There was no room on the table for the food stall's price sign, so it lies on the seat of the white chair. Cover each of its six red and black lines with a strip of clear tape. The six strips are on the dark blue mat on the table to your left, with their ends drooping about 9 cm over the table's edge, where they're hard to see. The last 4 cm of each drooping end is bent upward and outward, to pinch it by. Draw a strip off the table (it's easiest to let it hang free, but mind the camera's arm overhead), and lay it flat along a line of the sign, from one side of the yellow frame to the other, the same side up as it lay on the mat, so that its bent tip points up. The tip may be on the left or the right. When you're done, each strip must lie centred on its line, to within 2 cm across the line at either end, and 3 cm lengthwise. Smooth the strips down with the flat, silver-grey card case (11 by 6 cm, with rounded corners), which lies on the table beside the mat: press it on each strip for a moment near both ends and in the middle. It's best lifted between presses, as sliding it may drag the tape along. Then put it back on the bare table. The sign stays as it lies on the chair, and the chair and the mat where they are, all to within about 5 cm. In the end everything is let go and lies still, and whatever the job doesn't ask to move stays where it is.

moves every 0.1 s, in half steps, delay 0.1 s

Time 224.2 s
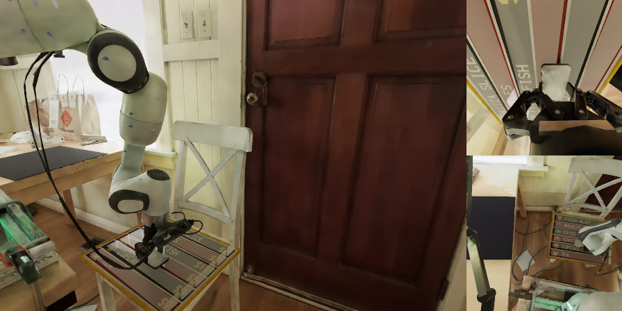C517 R423651426480597512445499417063e433484394

R489488488
R496496502
R499500507
R501504508
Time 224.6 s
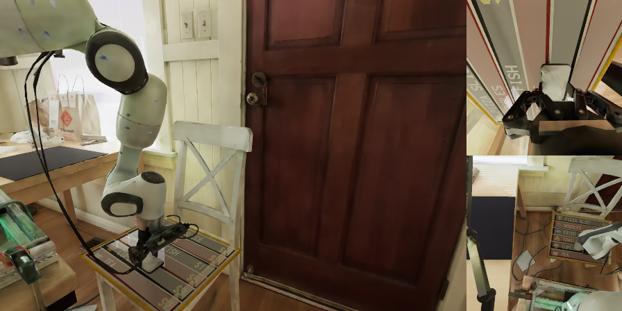C517 R422652424479597512445498416063e434484392

R503508508
R505510510
R505510510
R505510510
R505510510
R505510510
R505510510
R505510510
R505488510
R506466511
R491460486
R473454461
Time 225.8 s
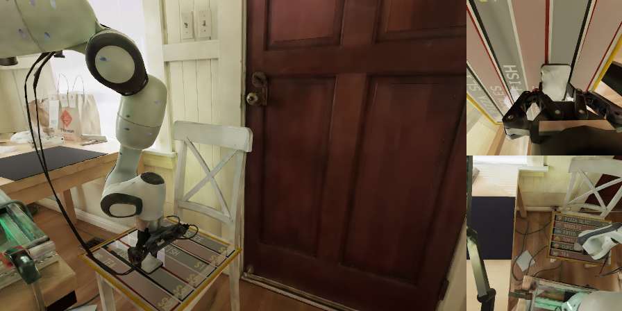C517 R422652424480597512445499417063e434485391

R457458436
R448466423
R462476440
R477486462
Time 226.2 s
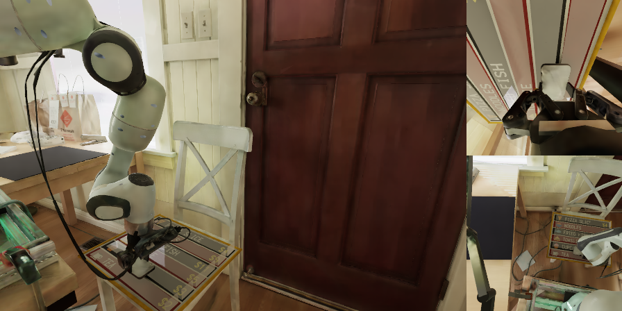C517 R415650414479597512445499417063e436484388

R492496485
R498502499
R500504503
R505508504
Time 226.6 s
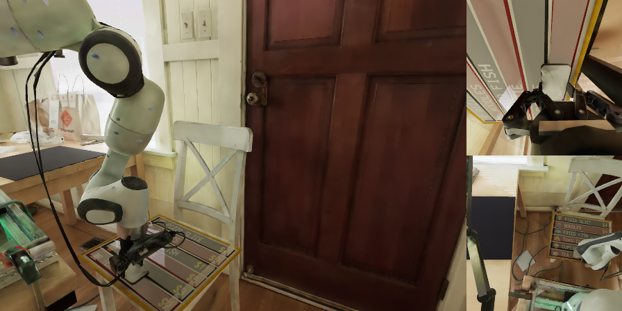C517 R413651412479597512445498417063e436485385

R506510505
R509512505
R509510505
R509510505
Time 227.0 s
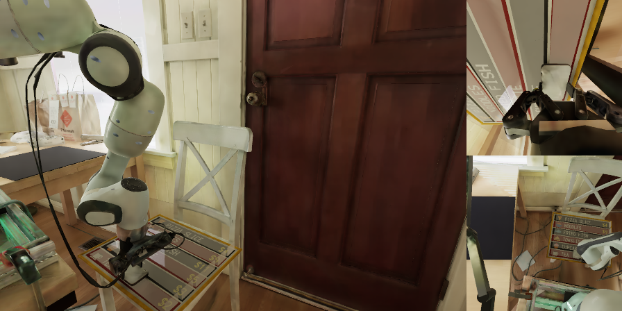C517 R413651412479597512445499417063e437486384

R509510505
R509510505
R509510505
R509510505
R509488505
R509466505
R533462489
R558456473
R561456466
R569460454
R569466448
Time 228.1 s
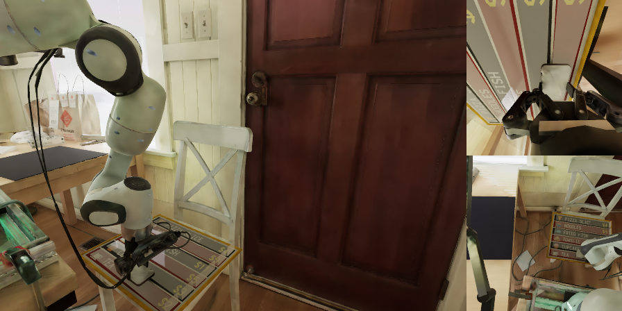C517 R421649408482597513444501417063e438484381

R558470455
R565474456
R568478456
R560480462
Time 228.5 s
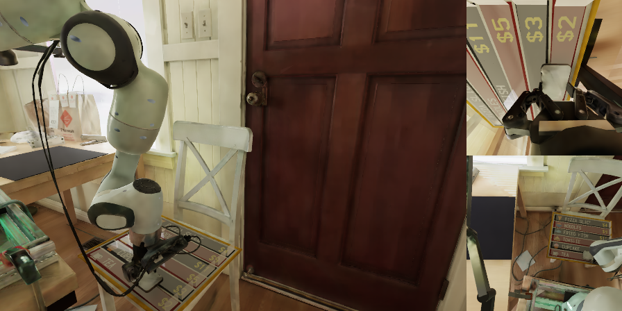C517 R431648401481597513444501417063e440481373

R560482462
R554484465
R552486468
R546486471
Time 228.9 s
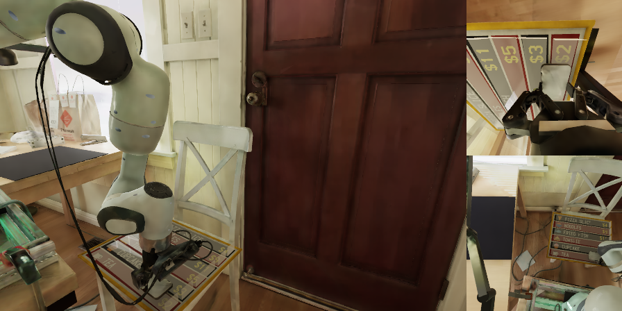C517 R439649395481597514444501417063e441480367

R530486481
R519492487
R509498492
R505502494
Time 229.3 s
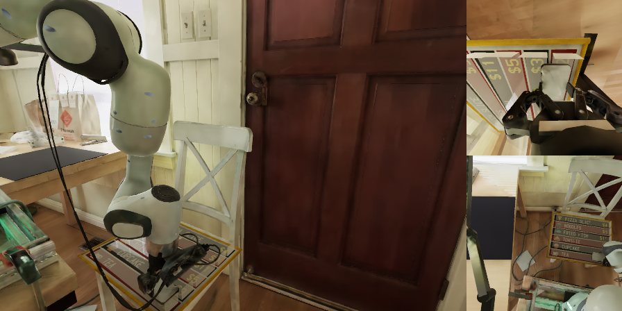C517 R443649393481597514444501417063e441480365

R503508497
R501512496
R500514497
R503514497
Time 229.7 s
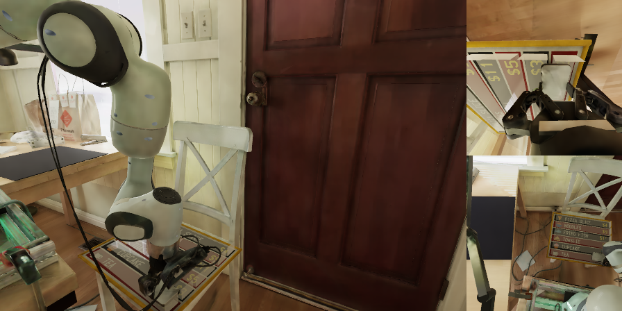C517 R443651393481597513444501417063e441481364

R503514497
R503512497
R503512497
R503512497
R503512497
R503512497
R503512497
R503512497
R503512497
R503490500
R503468500
R519462521
R533458544
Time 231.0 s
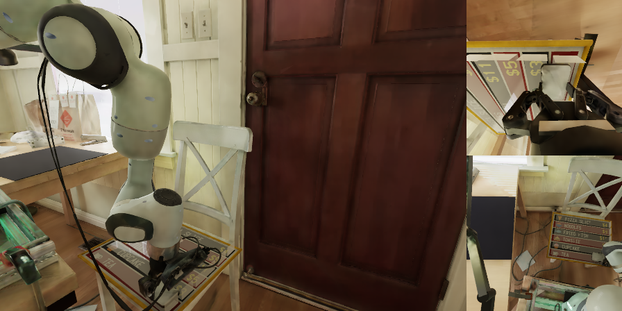C517 R444651393481597514445501417063e441481365

R544464565
R548476576
R537490558
R523500538
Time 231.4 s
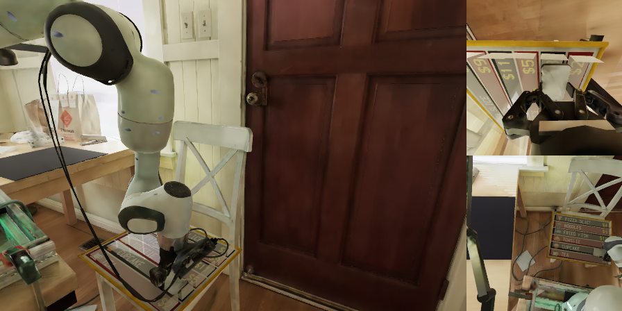C517 R450649402481597514447502415063e441480368

R511508518
R505514504
R501516498
R501516498
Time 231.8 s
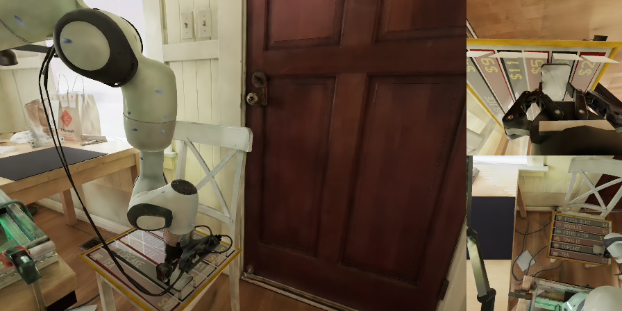C517 R451650404481597514447502415063e441482371

R501514498
R504514498
R504512498
R504510498
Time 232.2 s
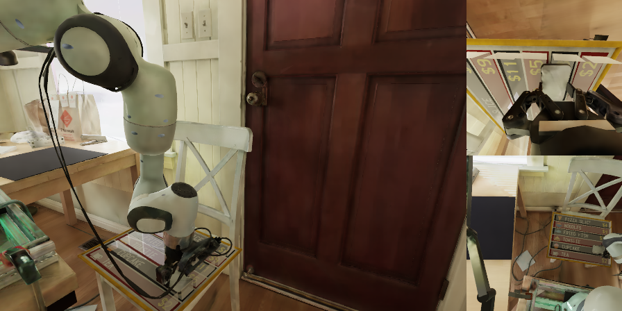C517 R451652404480597514447501415063e440483371

R504510498
R504510498
R504510498
R504510498
R504490498
R506468500
R520462523
R536458547
R546466569
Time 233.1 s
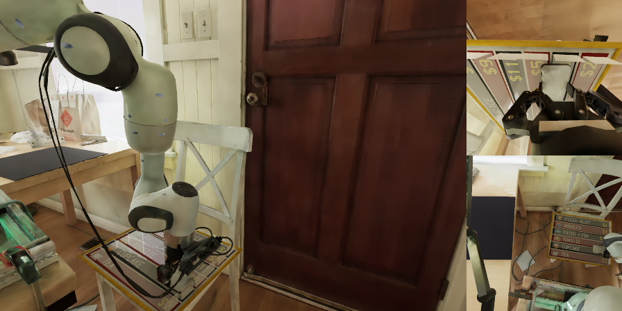C517 R453650406481597514447502416063e440483372

R550478580
R537492561
R524502539
R511512518
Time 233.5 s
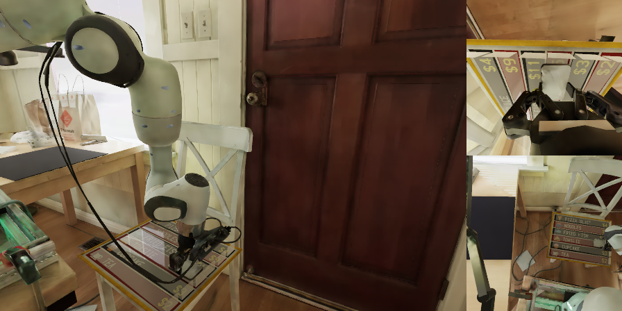C517 R459649416481597514447502415063e439482376

R506518502497504503490
R503518497497504503490
R503516497
R504514498
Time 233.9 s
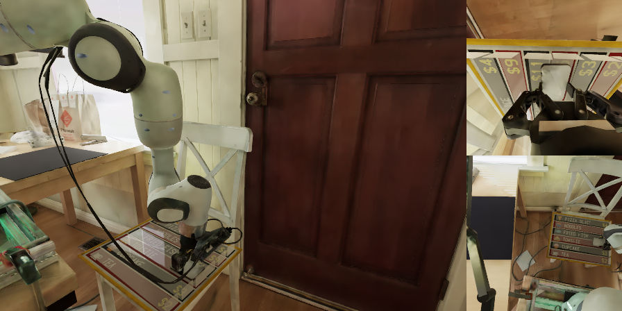C517 R459652417481597514447502415063e439485378

R506514500
R506512500
R506510500
R506510500
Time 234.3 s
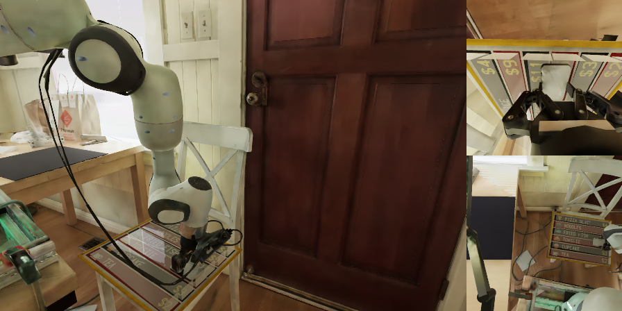C517 R459652417480597514447501415063e439485378

R506510500
R506510500
R506510500
R504490501
R504468501
R512462510496504502490
R517456520493504505490
R519464527489502506490
R521474531486502509490
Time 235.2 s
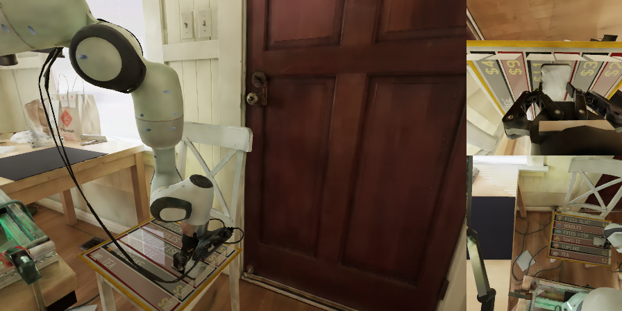C517 R461650419479597512446499416063e438484380

R519482521489502506490
R515492513490502505490
R510502504493504505490
R507508498495504503490
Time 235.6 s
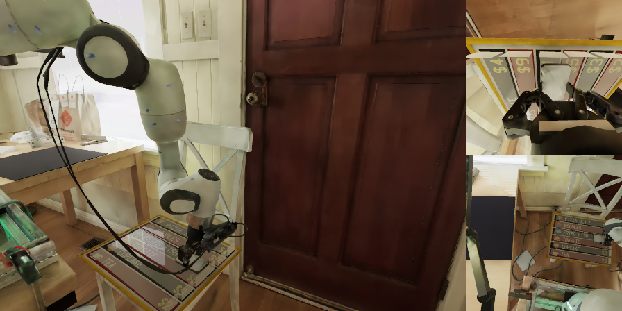C517 R462649422477597509447495415063e437484384

R505514497496504502490
R503516497
R504516498
R504514501
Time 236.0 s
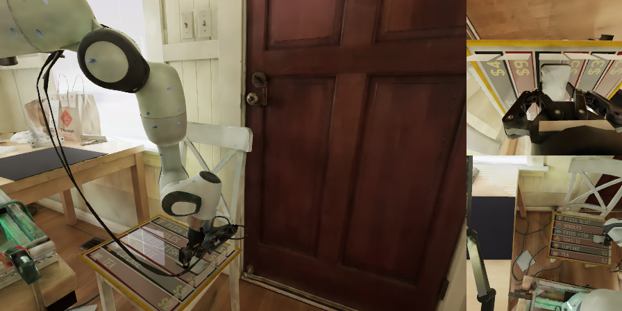C517 R462652422477597509446495416063e437486384

R506514500
R506508500
R506508500
R506508500
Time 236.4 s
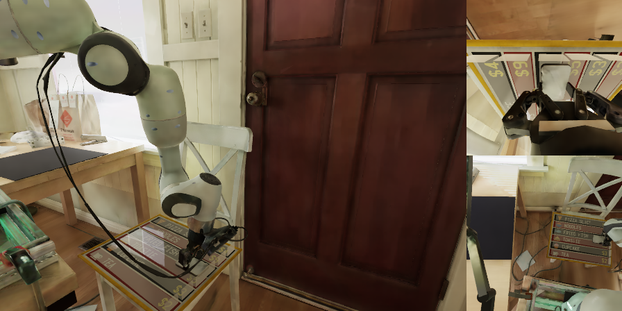C517 R462653422476597509447494416063e437487384

R506508500
R506508500
R506508500
R506508500
R506508500
R504488501
R506466502
R522462527
R538458551
R533460547
R538472560
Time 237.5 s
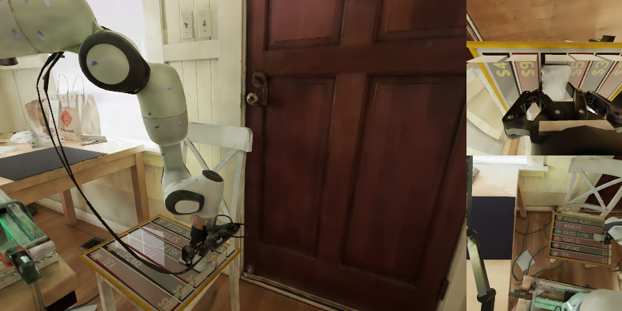C517 R466650426478597509447495416063e436487386

R541486565
R533492550
R525506535
R513516519
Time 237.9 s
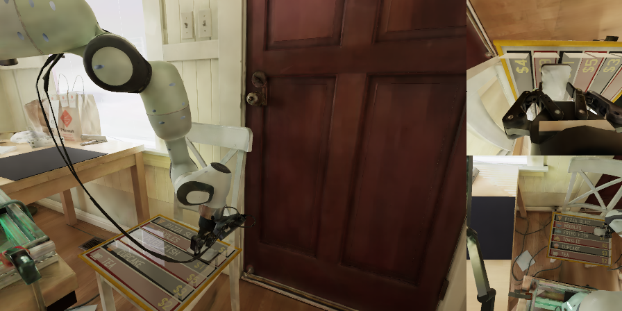C517 R471648434477597508447495415063e434488389

R508522507
R506522502
R506518502
R506514502
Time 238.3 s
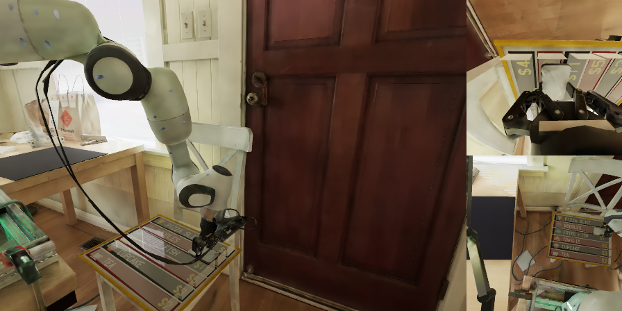C517 R471652435477597508446495416063e434492390

R506512502
R506512502
R506510502
R506510502
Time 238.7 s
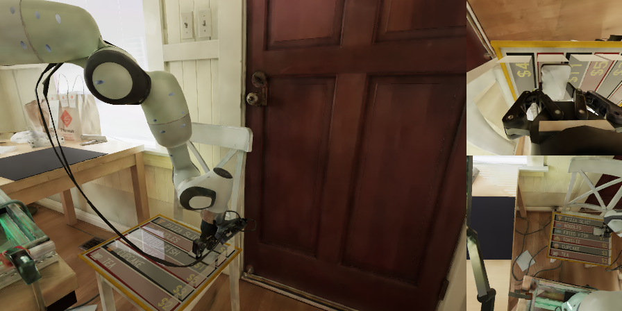C517 R471653435476597508446494416063e433493390

R506510502
R506510502
R506510502
R506510502
R505488504
R506466505
R520462526
R532458546
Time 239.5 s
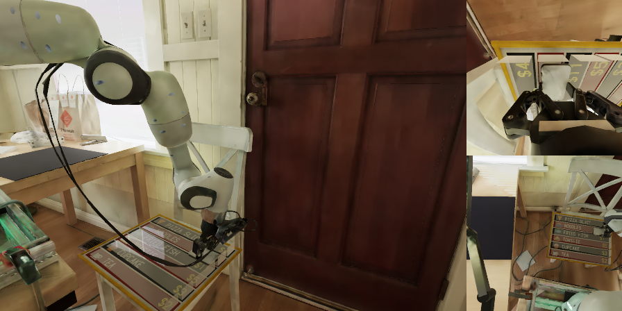C517 R472652435477597508447494416063e433493390

R527462542
R527474548
R526484544
R527494542
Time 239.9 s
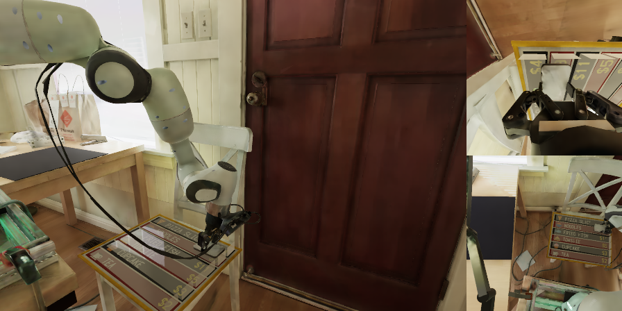C517 R476649442477597508447494415063e432494392

R522500532
R517510523
R512516516
R511518509
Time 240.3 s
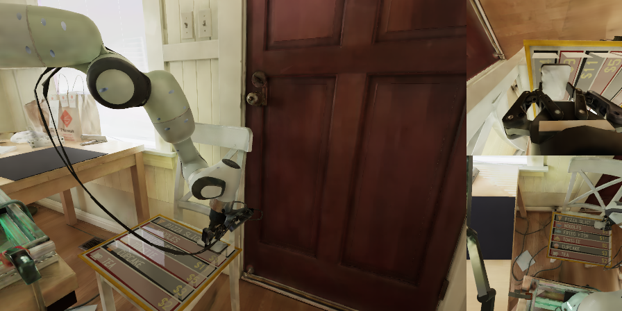C517 R478650446477597508447494415063e431497394

R508518507
R506516505
R506514505
R506512505
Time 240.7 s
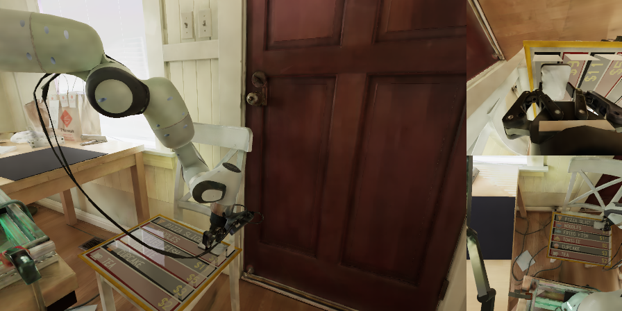C517 R478653446477597508447494416063e429501394

R506512505
R506510505
R505510504
R505510504
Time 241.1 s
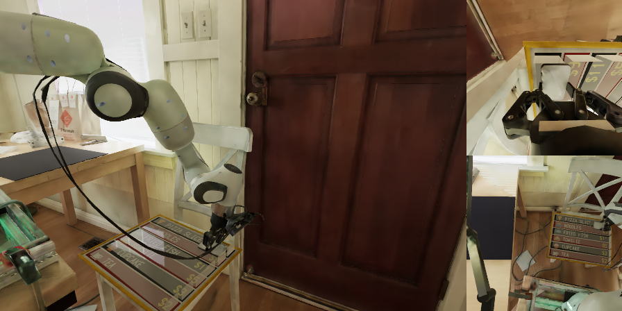C517 R479653446476597507447493416063e429503394

R505510504
R505510504
R505510504
R505510504
R505510504
R509482502
R516454500
R509408505
R498366509
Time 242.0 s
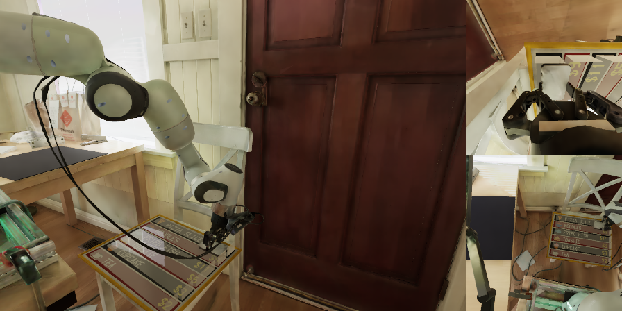C517 R480652447477597508447494415063e430499394

R473338513
R448324514
R446362504499504504490
R435364502
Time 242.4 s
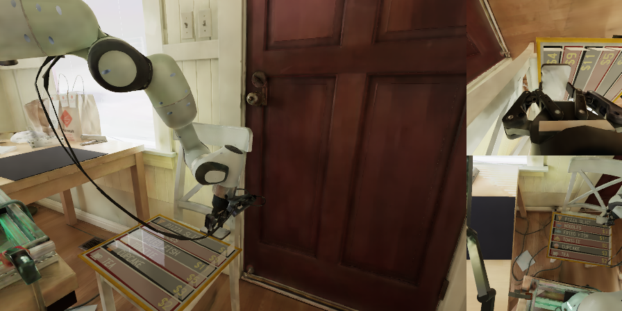C517 R479633452477597509447495415063e432483395

R431362501
R425348507
R423334510
R441368501
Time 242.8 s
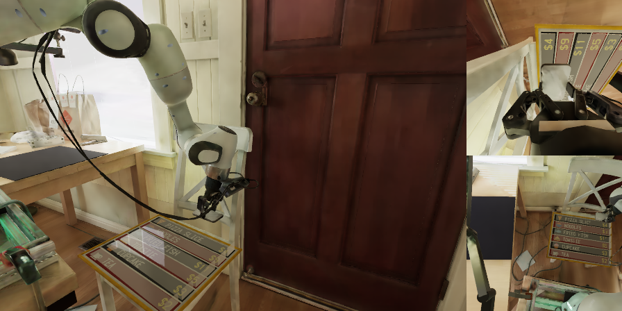C517 R471616456475597509447494415063e430466396

R440366499
R438364499
R432350505
R428338509
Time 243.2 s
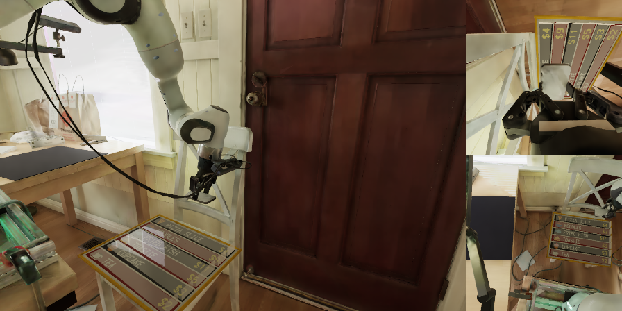C517 R465600459476597509447494415063e425450396

R442372500
R439370497
R437366496494504500490
R431352501496504502490
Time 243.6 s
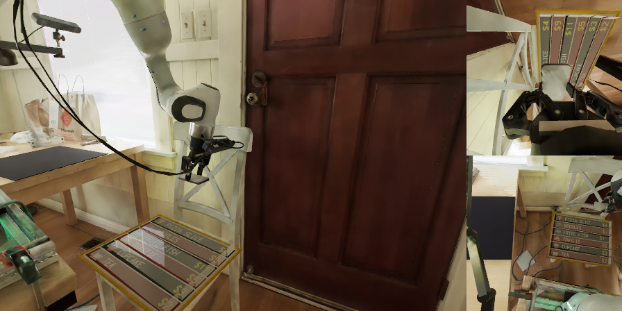C517 R458583463477597509447495416063e418435394

R427338505
R442372497
R441372494
R440370496494504500490
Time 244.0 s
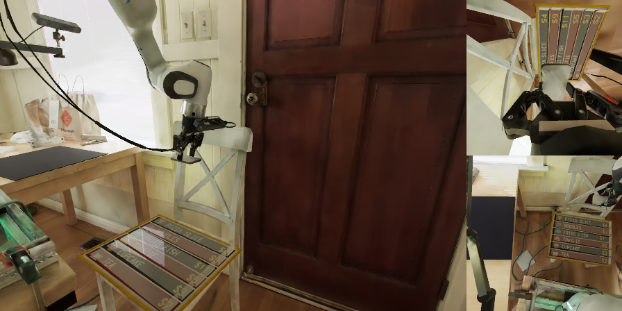C517 R451565467476597509447495416063e409424391

R433358500
R431344506
R432348505
R436358500
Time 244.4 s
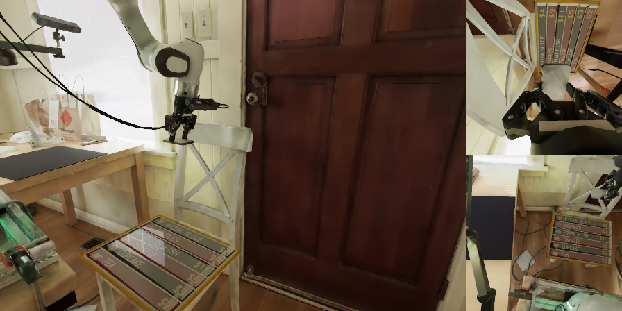C517 R443546472476597509447494416063e400415388

R454402489
R470442482
R483474477
R487490478
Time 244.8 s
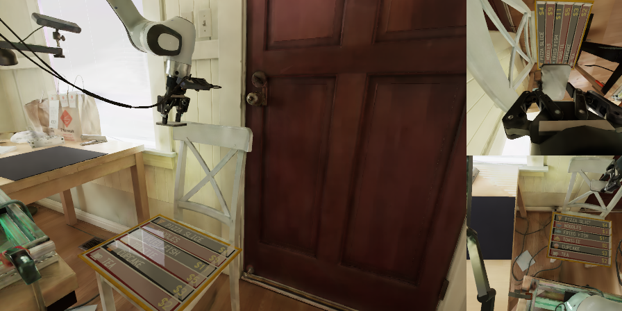C517 R439535473477597508447494415063e393409385

R489492480
R492488482
R495486485
R498486487
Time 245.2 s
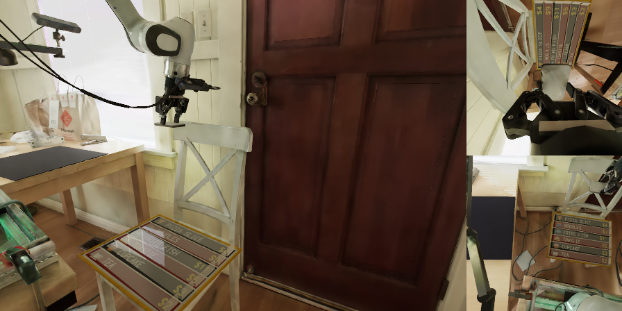C517 R438536472476597508446493416063e392409384

R497488492
R498494496
hold
hold
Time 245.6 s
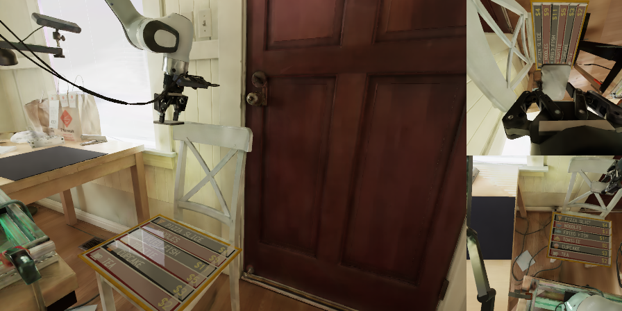C517 R437534470476597508445493417063e391408383

R500504503
R500504503
R502502504
R502502504
R502502504
R502502504
R502502504
R502502504
R502502504
R502502504
R502502504
R502502504
R502502504
R502500504
R502500504
hold
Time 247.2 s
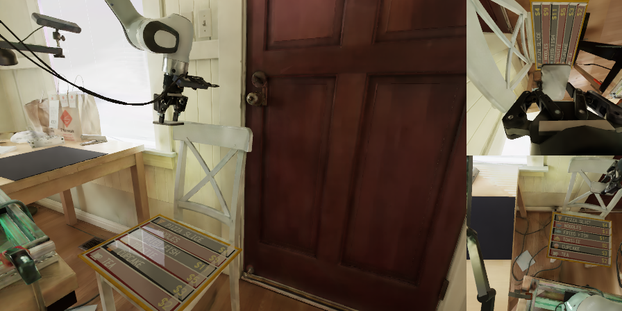C517 R437534470476597508445493417063e391408383

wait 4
R495502509500498500490e502502504
R483508535498494499490e511512518
R458518575497486497490e523526538
R429532621494480495490e534546564
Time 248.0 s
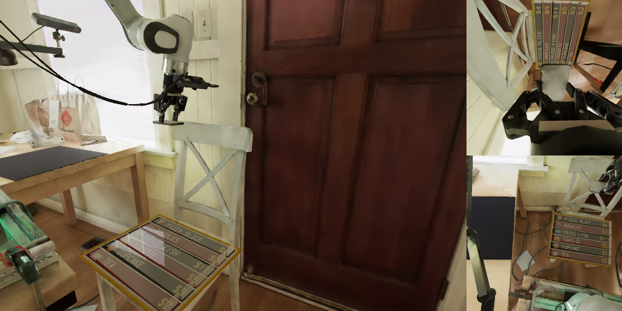C517 R435534474476597508447493415063e392410386

R397544665492476493490e540568591
R365556698494474495490e543590615
R335564720497474495490e539612632
R383552658498484496490e528592602
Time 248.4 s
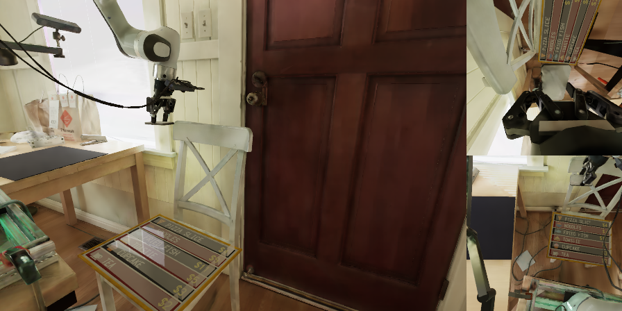C517 R414540500478598503460493409063e396418397

R368558661500486497490e519606606
R349560665501490496490e506624612
R307564685505492497490e489648626
R351554641e486620599
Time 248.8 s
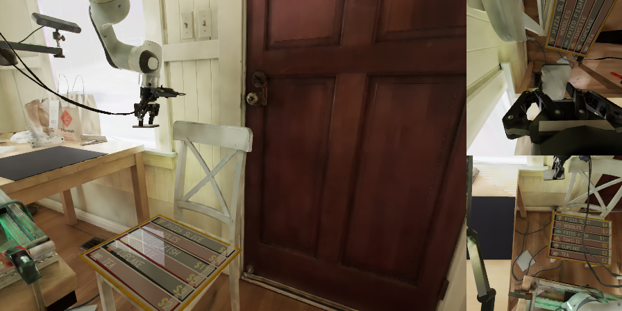C517 R389546525479598503467496406063e397432412

R342562633504502498490e469632597
R344568624506508500490e457642592
R329574624506514500490e443656590
R326586611506518502490e427662585
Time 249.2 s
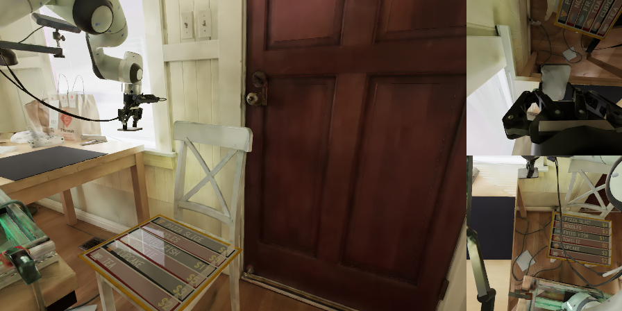C517 R362554543479597507466500406063e392450426

R346594592503522503490e418656570
R382592569500522503490e422638554
R419578551499522502490e433614537
R456554536498516499490e451582523
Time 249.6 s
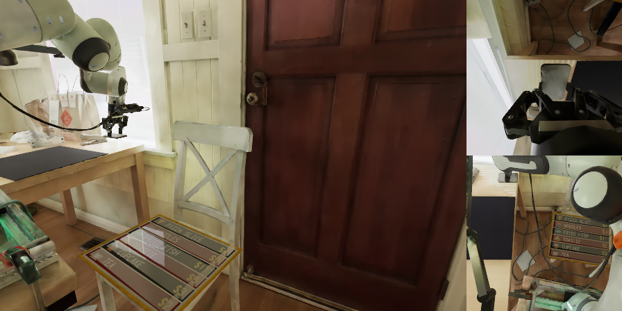C517 R338567553477597510457500410063e383468434

R482530524500510497490e468550512
R498512514498506496490
R502504510500504494490
R500500506500502494490
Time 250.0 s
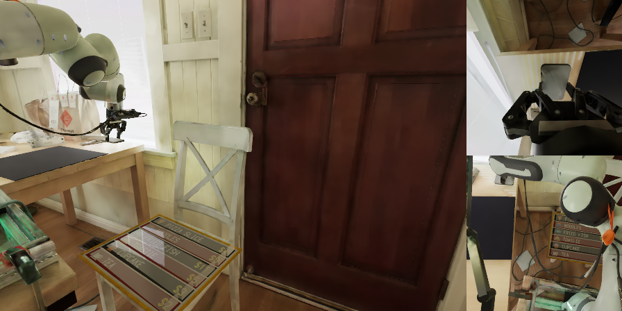C517 R337570556476596511453498412063e379475436

R496502502500500494490
R493504499500498494490
R493504499500498494490
R496504499
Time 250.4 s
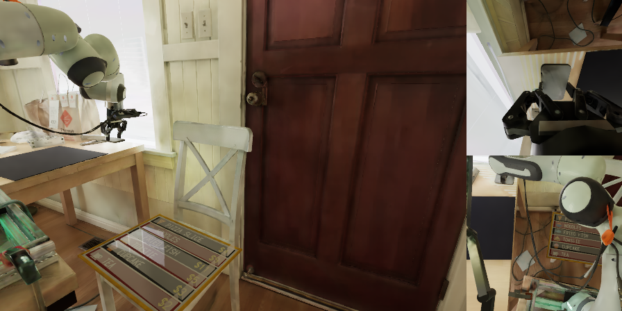C517 R336570556477597511453499412063e379476436

hold
R504500501
R506500500
R506500500
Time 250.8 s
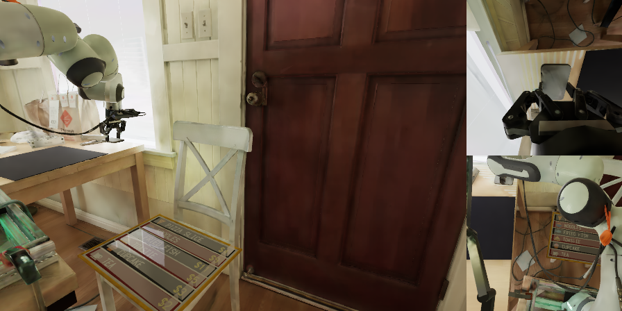C517 R336570557478597511453500412063e378476437

hold
R501518498
R501532498
R501538498
R500540503
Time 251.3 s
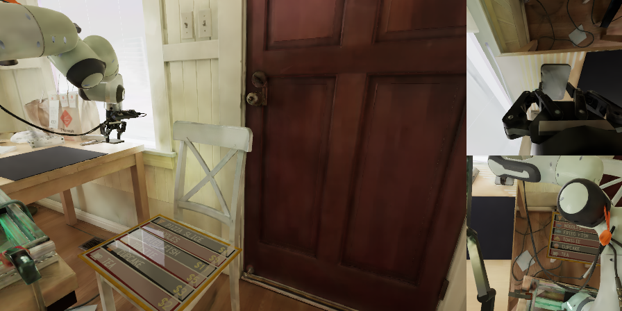C517 R336573556478597510453499412063e378477437

R498534506
R496526510
R496518510
R497516513506498500490
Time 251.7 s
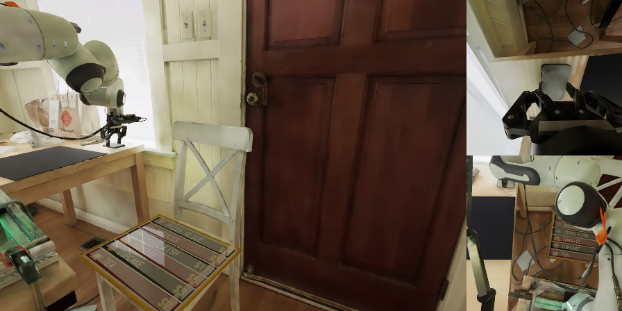C517 R336578555479597509452497412063e377480437

R497518513506498500490
R497516513506498500490
R497514513507498501490
R497514513507496501490
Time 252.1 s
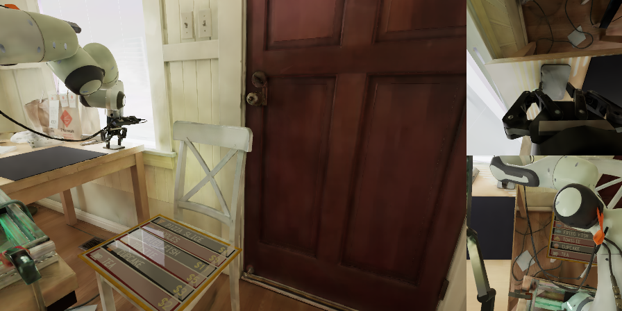C517 R336580555479597509452497412063e376481437

R498508514507496501490
R498506514507496501490
R497506513507498501490
R498506511507498501490
